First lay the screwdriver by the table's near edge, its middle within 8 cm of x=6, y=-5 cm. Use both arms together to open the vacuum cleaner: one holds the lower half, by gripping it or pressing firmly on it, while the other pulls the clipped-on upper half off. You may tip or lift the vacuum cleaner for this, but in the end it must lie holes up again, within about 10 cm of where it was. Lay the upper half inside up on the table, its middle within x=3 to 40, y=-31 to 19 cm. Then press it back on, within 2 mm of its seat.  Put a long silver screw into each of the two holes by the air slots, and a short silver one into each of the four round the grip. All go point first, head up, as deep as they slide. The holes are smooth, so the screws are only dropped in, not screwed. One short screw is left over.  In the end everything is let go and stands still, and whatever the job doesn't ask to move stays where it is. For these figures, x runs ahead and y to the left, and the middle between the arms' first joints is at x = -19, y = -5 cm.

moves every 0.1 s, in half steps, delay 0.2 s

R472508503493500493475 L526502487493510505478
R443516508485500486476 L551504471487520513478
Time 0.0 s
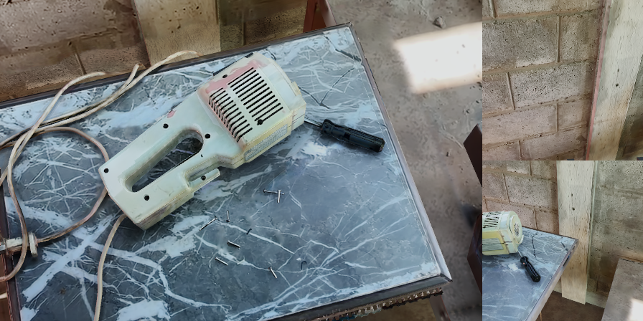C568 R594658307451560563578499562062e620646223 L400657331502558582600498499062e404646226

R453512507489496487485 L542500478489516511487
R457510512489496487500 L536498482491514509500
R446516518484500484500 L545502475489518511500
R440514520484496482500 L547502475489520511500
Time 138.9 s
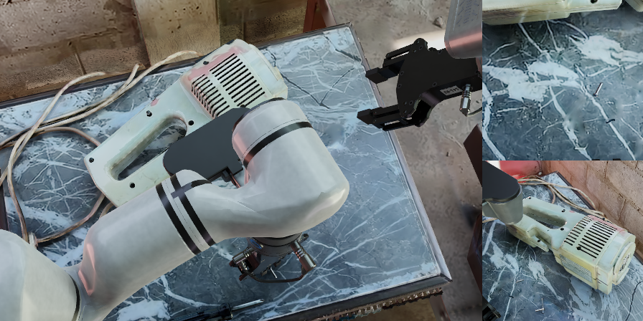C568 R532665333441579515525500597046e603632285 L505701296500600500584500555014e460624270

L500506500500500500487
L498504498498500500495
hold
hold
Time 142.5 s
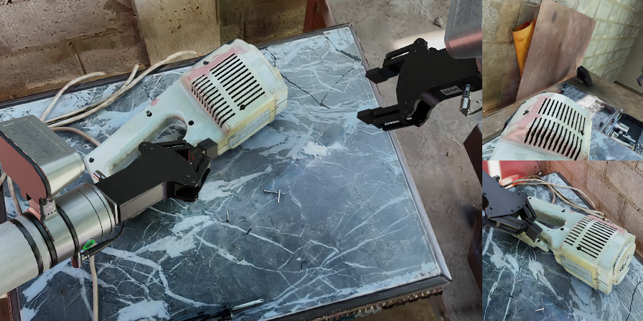C568 R532665333441579515525500597046e603632285 L490675325573532560568472432003e414659225

L483492528531506493498
L492494517517502494498
L496496516515502493498
L492492519524502499498
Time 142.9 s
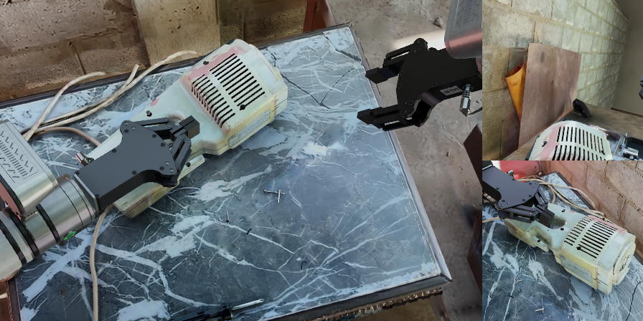C568 R532665333441579515525500597046e603632285 L486674330576517563565484425003e421665225

L490496519521502496498
L499502510514502497498
L501508506510500497498
L502508504512502497498
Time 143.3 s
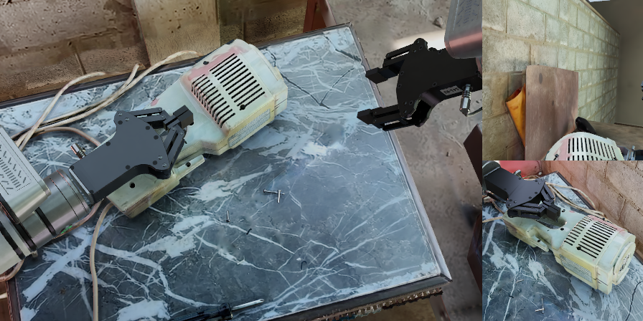C568 R532665333441579515525500597046e603632285 L484674334577507564564496423003e426667228

L500510504512502497498
L500510504510500499498
L502504502
hold
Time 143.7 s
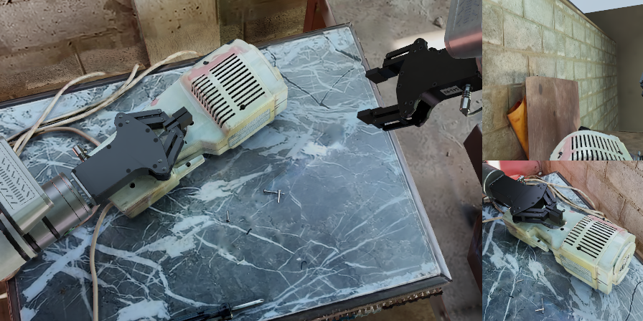C568 R532665333441579515525500597046e603632285 L484677334577501563563503423003e429668229

L500494502
L500494502
L500494502
hold
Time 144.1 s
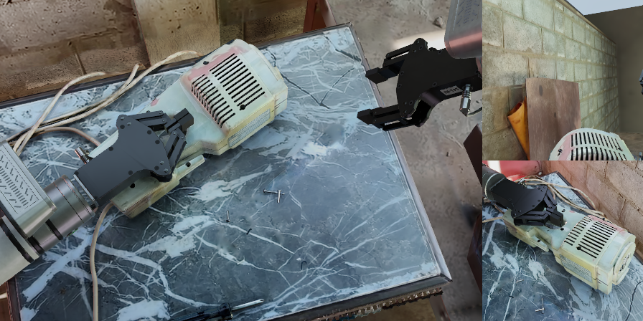C568 R532665333441579515525500597046e603632285 L484677334577501564563503423003e429669230

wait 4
L498504500
L500506500
L500508500
L502506500
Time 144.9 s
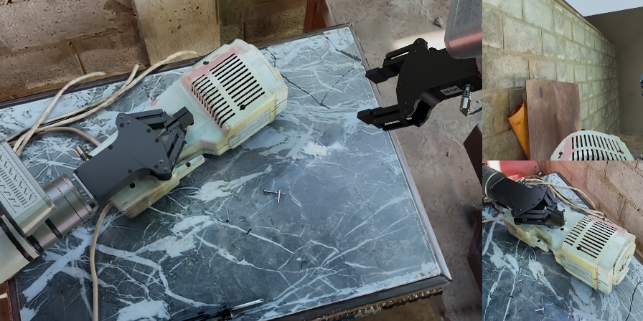C568 R532665333441579515525500597046e603632285 L484677334577500564564504423003e430668230

L502508500
L502508500
L502508500
L502508500
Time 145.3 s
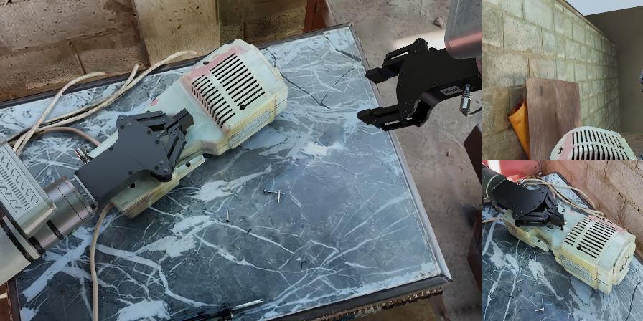C568 R532665333441579515525500597046e603632285 L484678334577500564563504423003e430668230

L502510500
L500510500e491494505
L500506500e490494503
L496504502
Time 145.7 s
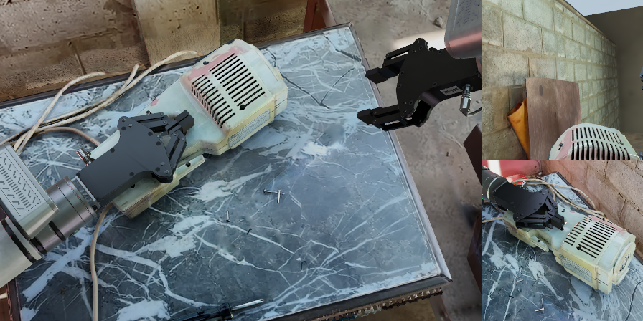C568 R532665333441579515525500597046e603632285 L485679334578500563563504423003e430668231

hold
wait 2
L500504500
L500506500
L500506500
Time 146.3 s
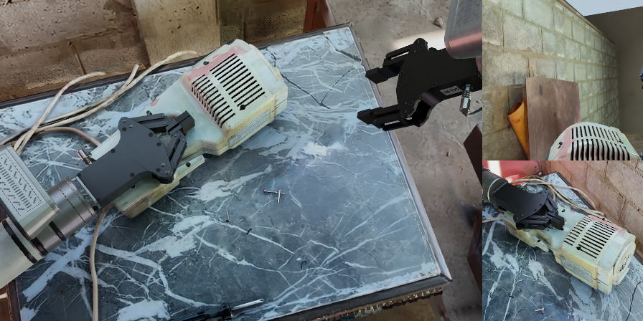C568 R532665333441579515525500597046e603632285 L484679335577500563563504423003e429668231

L500504500
L500502500500500498514
L500502500502500498510
L500500500500502500507
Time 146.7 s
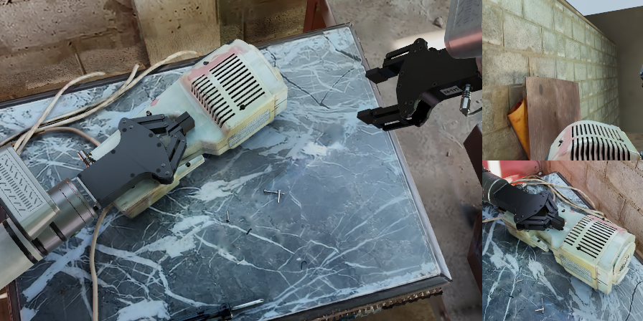C568 R532665333441579515525500597046e603632285 L484680335577500564563504423005e429668231

hold
hold
hold
hold
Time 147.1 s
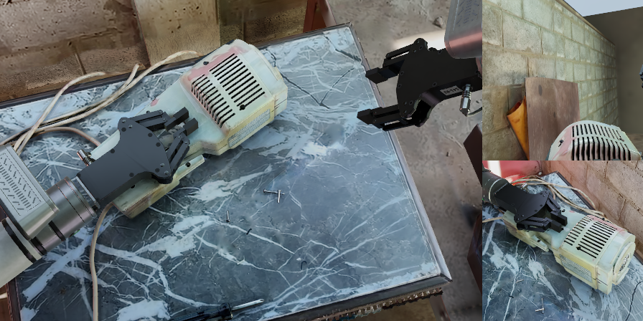C568 R532665333441579515525500597046e603632285 L484680335578500563563504422013e429668232

hold
L489486489
L476472477
L478484484
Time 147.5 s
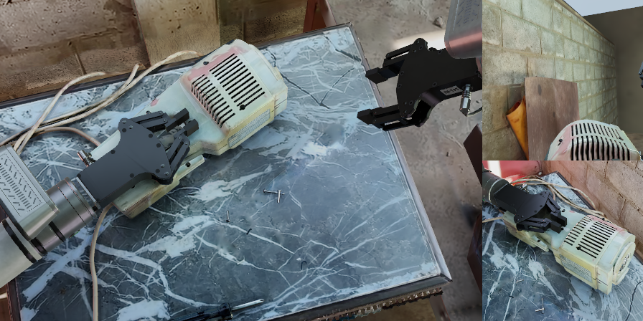C568 R532665333441579515525500597046e603632285 L484679334578500563562503422013e428668231

L488500495
L496502500
hold
hold
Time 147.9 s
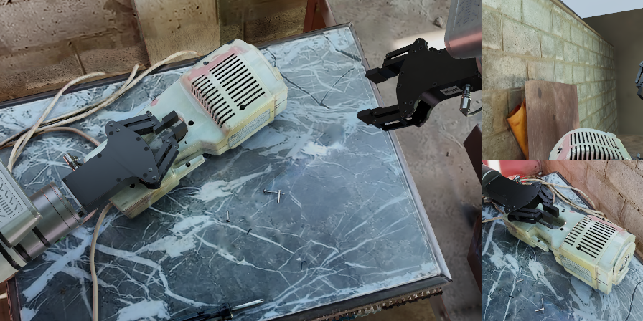C568 R532665333441579515525500597046e603632285 L481676332578500563563504422013e425667227

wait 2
R487506491488512497500 L487492489495502508500
R476512481479524492500 L472484475488504517500
R470512477479526488500 L455480471485504527500
R468512477479526488500 L451488467485506531500
R468512477481526488500 L449490467485506533500
R470514479481526488500 L453492467483506532500
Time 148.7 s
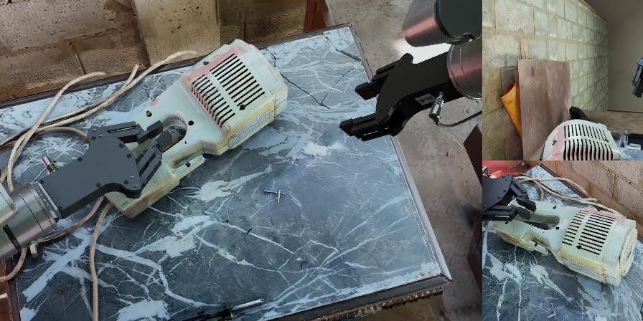C568 R526668329449585513545514588046e599630289 L475673326579518558559502419013e415660225

R472518479483526488466 L455488467483508532500
R474520481483528488466 L455490467483510530500
R476522481483528488478 L455490467485510531500
R476524483483528486495 L455492467483508530500
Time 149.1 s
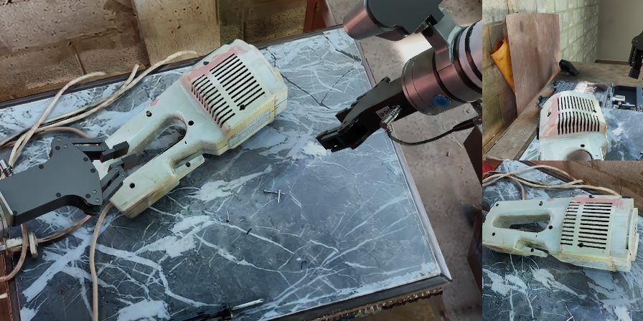C568 R521672325460591511565521573017e591627293 L466672318576542550554502416013e404646225

R478526484485530486500 L455492467483510530500
R476526483485530486500 L453492467483510530500
R478528482485530486500 L451490465483510530500
R478528484487530487500 L451490465485512531500
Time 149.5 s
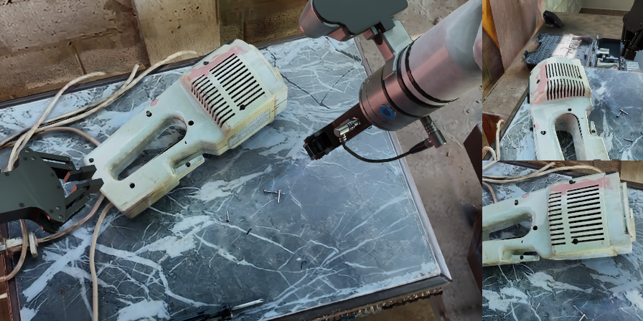C568 R517677321471595508583521552013e582625297 L457672311568563537548500412013e398632228

R480530484490530485500 L472490483492506519500
R480530484490532485500 L490492499499502506500
R480532484490532485500 L500498500e502508504
R480532484490532485500
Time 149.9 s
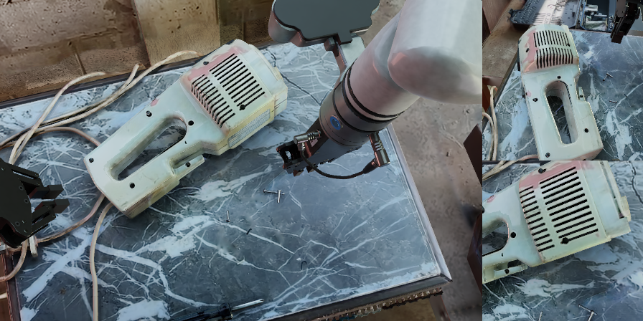C568 R513683318482598505595516527013e572625299 L451670306560574530544500410013e397623231

R482530484491530487500
R483526486495524489500
R489520489497518490500
R493518493497514492500e478490500
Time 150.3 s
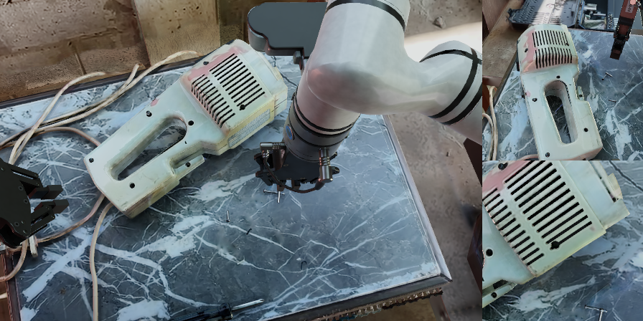C568 R510689316492600502600508504013e563625300 L451670306560574529544500410013e398624232

R496516496499512494500e488490501
R496510500498510496500
R496510500498508496500
R496512498498508498500
